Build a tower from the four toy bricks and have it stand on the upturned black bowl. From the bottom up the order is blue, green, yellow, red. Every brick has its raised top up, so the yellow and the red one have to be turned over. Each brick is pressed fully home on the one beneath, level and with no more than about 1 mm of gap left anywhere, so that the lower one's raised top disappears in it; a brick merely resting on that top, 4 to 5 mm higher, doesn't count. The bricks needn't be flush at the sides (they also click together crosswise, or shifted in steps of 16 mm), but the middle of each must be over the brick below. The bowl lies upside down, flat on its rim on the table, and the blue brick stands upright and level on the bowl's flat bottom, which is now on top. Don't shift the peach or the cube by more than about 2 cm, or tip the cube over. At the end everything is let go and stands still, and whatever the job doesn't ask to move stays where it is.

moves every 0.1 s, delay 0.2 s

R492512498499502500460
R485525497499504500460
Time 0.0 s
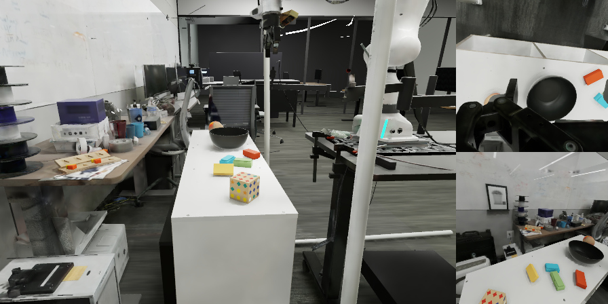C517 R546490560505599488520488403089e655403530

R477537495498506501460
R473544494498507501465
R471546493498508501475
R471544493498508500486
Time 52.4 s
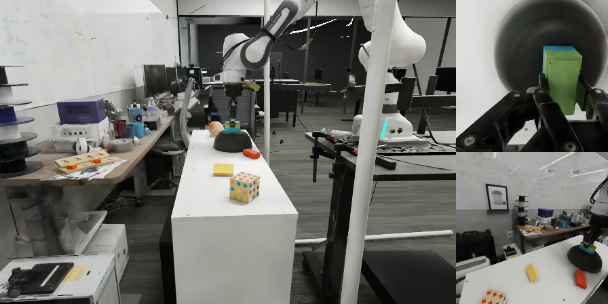C517 R503559526499600500503500400032e599424514

R503507500
R503507500
R503507500
R503507500
R503507500
R503507500
R503507500
R503507500
R503507500
R503507500
R503507500
R503507500
R503507500
R503507500
R503507500
R503507500
R503507500
R502501500500500500540
R501495501500500500540
R501479499500500500540
R499461498499501500540
R498458483496508498538
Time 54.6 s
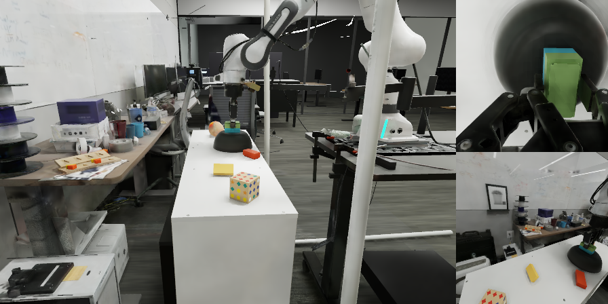C517 R503560526499600500503500400046e599424514

R498459469492515495528
R498468458490521493519
R496478452488524492510
R495486450488525492500
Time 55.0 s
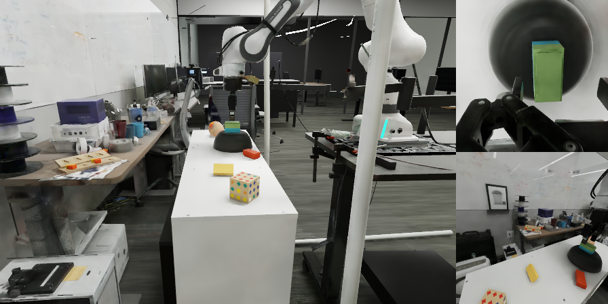C517 R503553522500600497495497400084e601422513

R494490450488525491500
R493492451488525491500
R491493451488525491500
R491493451488526490500
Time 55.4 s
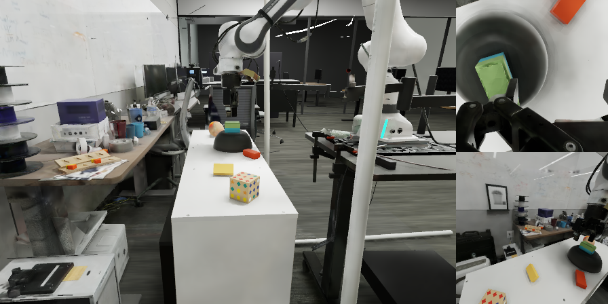C517 R502550508505599484472486405089e601422512

R491493450488526490500
R491492450488525490500
R491491449488525490500
R491491449487525490500
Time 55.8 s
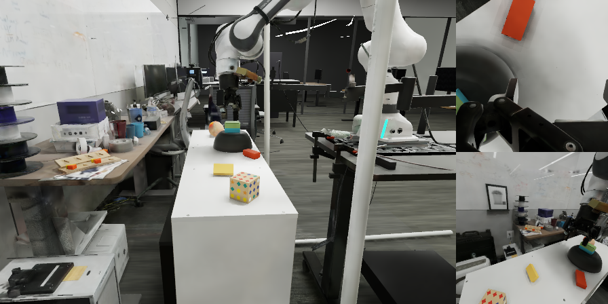C517 R501550494506596471448478417089e599424510

R491490449487525490500
R491490450487525490500
R491490450487525490500
R490492451487525490500
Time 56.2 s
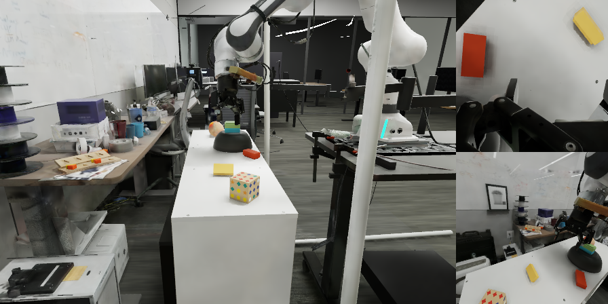C517 R499550479505591459428474435089e597426508

R489494452488525490500
R489503457488525489500
R489510461488524488500
R489520468487523486500
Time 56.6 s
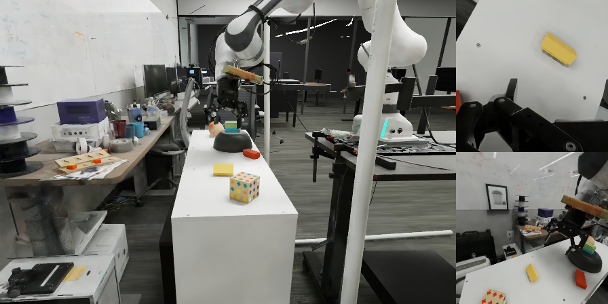C517 R498550466502585447413475458089e596428506

R489525474487521485500
R488518482490515489500
R487516485491513490500
R487511485491512490500
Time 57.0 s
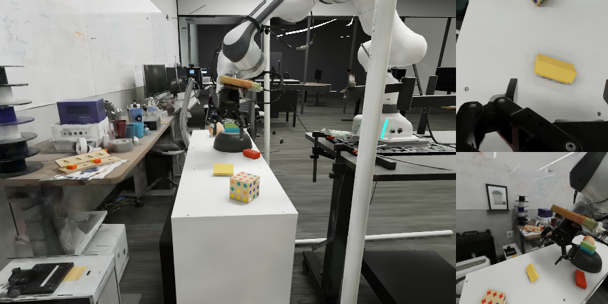C517 R498558457500578438404483479089e592433504

R488507484490512491500
R489505485490511491500e487515511
R490499488492507494500
R490497489493506494500
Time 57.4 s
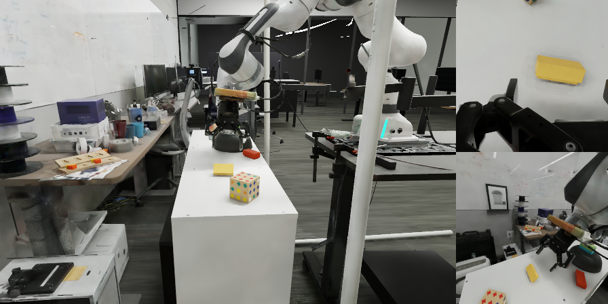C517 R497565455499575434401490489089e588438503

R489494490493506495500
R490494489493506495500
R491495488493506495500
R491496489493506495500
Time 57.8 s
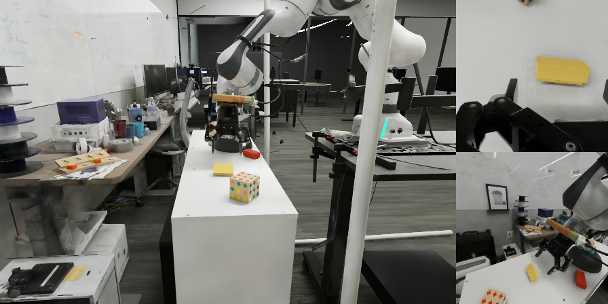C517 R497570453499572431400494496089e586442505

R491496489493506495500
R491493490494505496500
R491490491495504496500
R491487492495503497500
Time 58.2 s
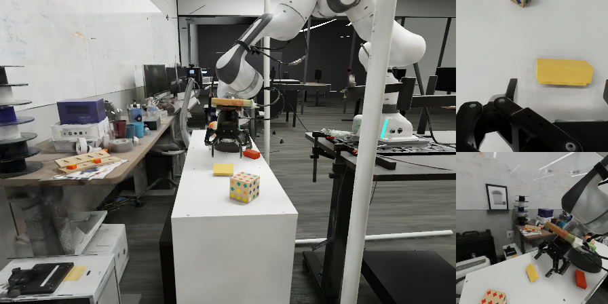C517 R497572452498571429400497500089e584444505

R491486492495502498500
R491486493495502498500
R492486493496502498500
R493488495496502498500
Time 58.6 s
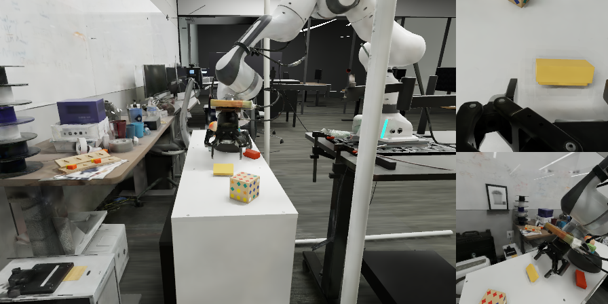C517 R497573452498570429400499501089e584444505

R497492497497501499500
R500496498
R501498499
hold
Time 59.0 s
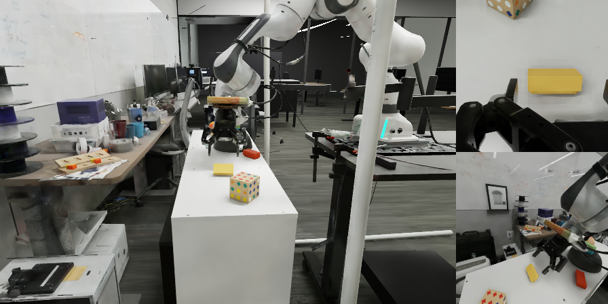C517 R494570450497568426400500504089e584444506

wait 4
R502507497
R502514493
R502514493
R500518492
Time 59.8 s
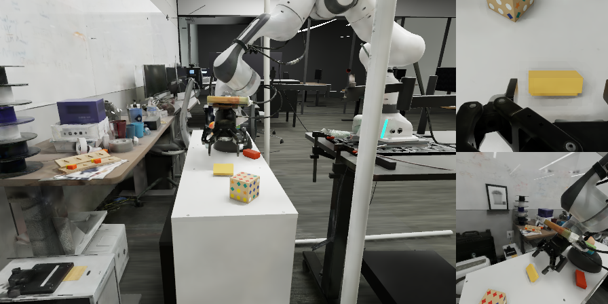C517 R495570450498567426400500503089e583445506

R498518493
R496518493
R495515495
R494514496502499503500
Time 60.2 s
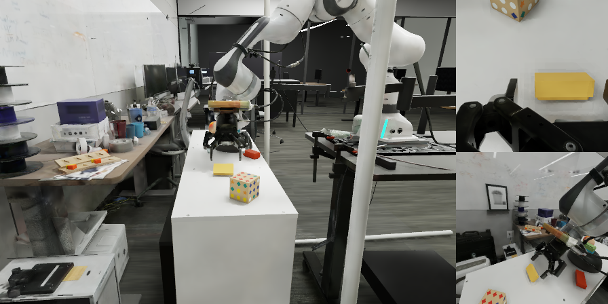C517 R496573447499566425400502503089e582447506

R494513496502499503500
R494514495502500503500
R495515495502500503500
R495515495503500503500
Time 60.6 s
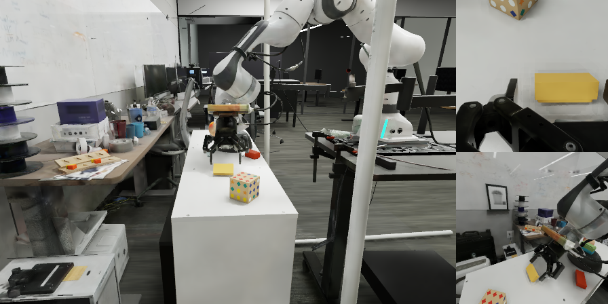C517 R496575446500566425400503503089e581449505

R495513497503500503500
R495510498503500503500
R495508499502500503500
R495506500502500503500
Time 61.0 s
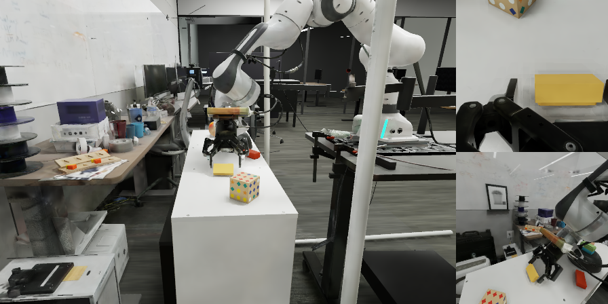C517 R496578445500566425400503503089e581451505

R495506501502500503500
R496506501502500503500
R497506500502500503500
R498505500
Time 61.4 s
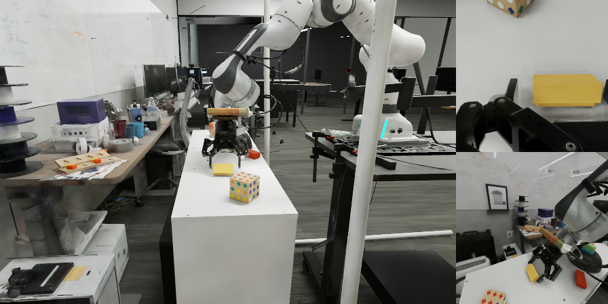C517 R496578445500566425400503503089e580451505

R499503499
hold
hold
R500499502
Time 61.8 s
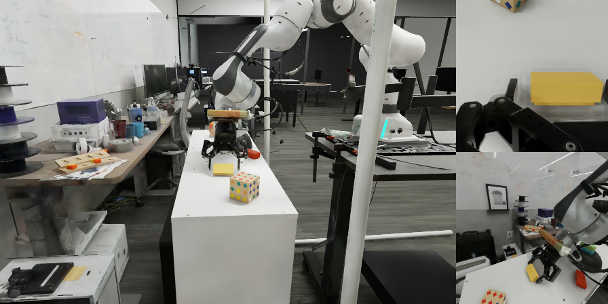C517 R495580444498567426400500503089e580452504

R500499502
hold
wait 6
R501499500500500499460
R501499500500500499460
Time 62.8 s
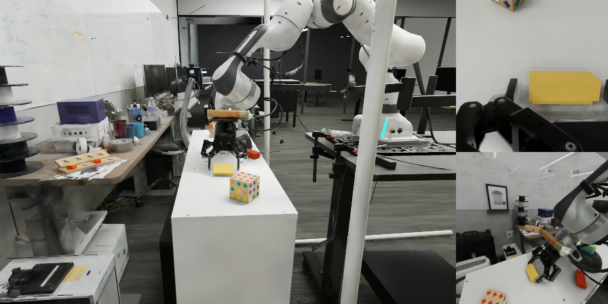C517 R495580445498568426400500503089e580452504

R501499500500500499460
R501499499500500499460
R501499499500500499460
R501499499500500499460
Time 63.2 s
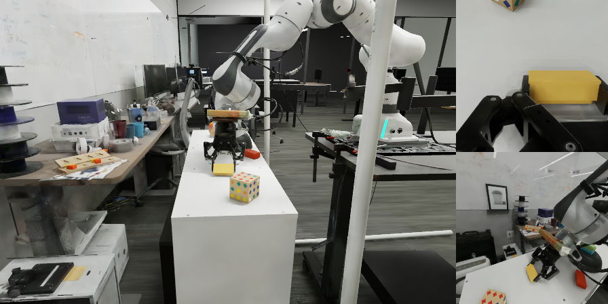C517 R495580445498568426400500503064e580452504

R501499499500500499460
hold
hold
hold
hold
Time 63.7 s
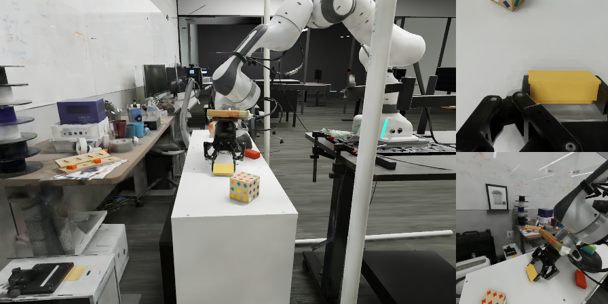C517 R495580445498568426400500503064e580452504

hold
hold
R500485501501499500490
R500471501503498501490
R500473501510496502490
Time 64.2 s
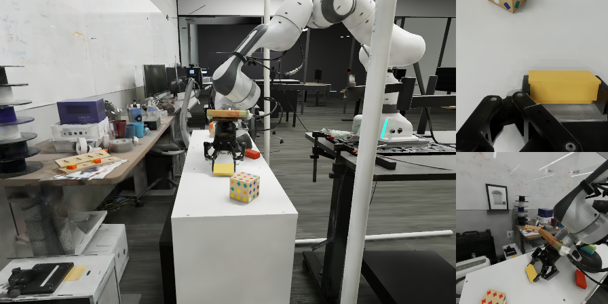C517 R495579444498567426400501503064e580452504

R502479501517493502490
R506490501522491502490
R505499501524491503490
R502504502525491505490
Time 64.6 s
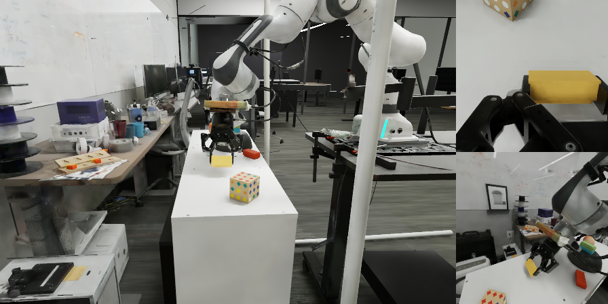C517 R493573444500572430400499500064e583448502

R499506503525491505490
R496506504525491506490
R494505504525491506490
R492505503525491506490
